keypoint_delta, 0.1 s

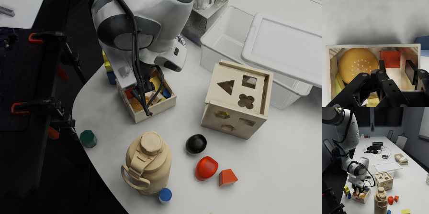R -80 608 383, -32 95 2, -45 -17 88, 37. Camera 663, 0 89 46, 100 -1 0

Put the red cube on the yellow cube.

R497516501503500494498499502
